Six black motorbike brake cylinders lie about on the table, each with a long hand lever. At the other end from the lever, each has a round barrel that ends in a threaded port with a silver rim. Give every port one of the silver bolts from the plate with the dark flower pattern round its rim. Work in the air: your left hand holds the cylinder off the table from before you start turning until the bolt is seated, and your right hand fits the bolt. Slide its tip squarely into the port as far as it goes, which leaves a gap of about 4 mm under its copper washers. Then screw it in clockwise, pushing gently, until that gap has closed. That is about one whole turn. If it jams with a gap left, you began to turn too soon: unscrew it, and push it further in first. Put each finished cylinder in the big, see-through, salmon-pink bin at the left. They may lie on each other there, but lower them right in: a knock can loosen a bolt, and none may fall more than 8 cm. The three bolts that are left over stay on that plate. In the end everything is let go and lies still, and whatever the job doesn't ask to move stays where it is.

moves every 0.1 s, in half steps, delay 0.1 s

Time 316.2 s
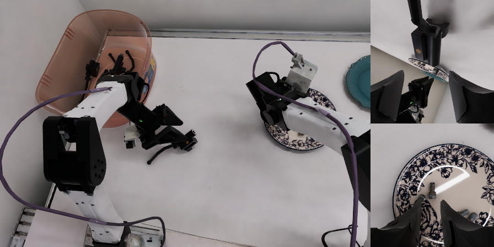C565 R549702350550561561578499437025 L466697331550583475479540589064

R496502503
hold
R498504500
R500508498
R501510496
R499510496
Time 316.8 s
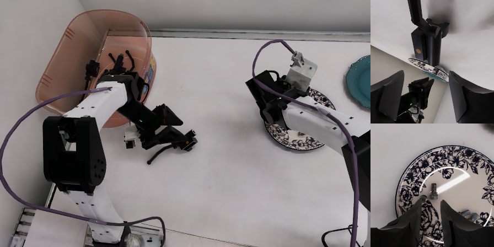C565 R549702350550561561578499437025 L466697331550583475479540589064

R500508498
R500508498
R500508498
R500504498
hold
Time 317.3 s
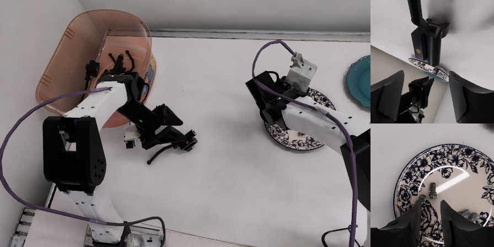C565 R549702350550562561578499437025 L466697331550583475479540589064

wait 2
R497514492 L499514494500498500500
R495528485 L498530486500496500500
R495540483 L501538484
R498548480 L504536487
R498538486 L507518503506496499500
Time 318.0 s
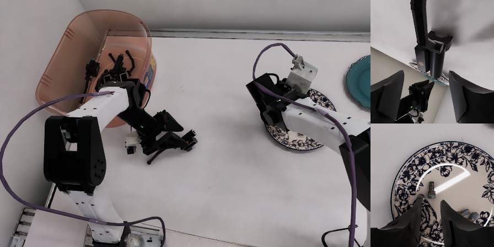C565 R550706349551562560577498436025 L466703327550582474478542588064

R494532491 L509516503506496499500
R491526496 L510516498
R491526496 L509516496
R493530493 L512512500
R494530491 L514510499
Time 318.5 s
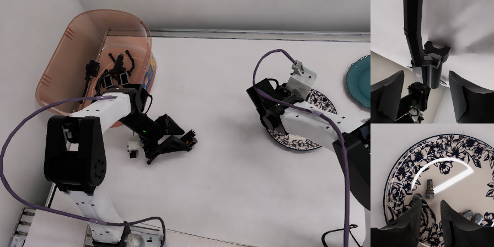C565 R550710349551562560577499436025 L466706327550583476476540588064

R494528491 L518512497
R493526493 L515512495
R493520493 L514508498
R493514493 L512502500
R494510491 L512500500
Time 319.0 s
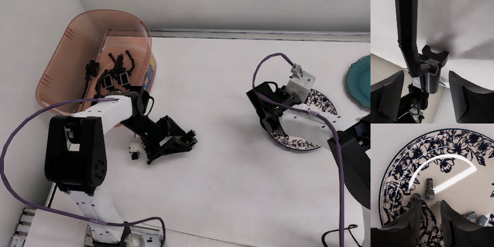C565 R550713349551562560577499436025 L467708327550583477476539589064

R494510491 L510500498
R494510491 L509500496
R494510491 L508500497
R495508493 L506500497
R497504496 L504500499
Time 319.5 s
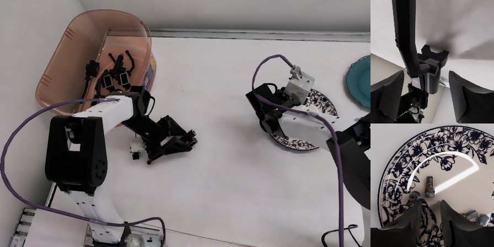C565 R549714348550562560577499437025 L468708327551583477476539589064

hold
hold
hold
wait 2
R506500499500500500495
R508500501500500500495
